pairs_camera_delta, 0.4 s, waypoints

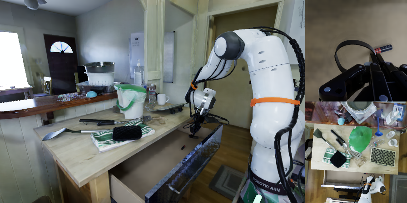R 276 243 1036, -31 93 18, -67 -9 -74, 6. Camera 403, 0 -97 -26

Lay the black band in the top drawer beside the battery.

position x=-11 y=+27 z=+39 rotation rx=+6.2 ry=-5.6 rz=+0.2 grip=-5
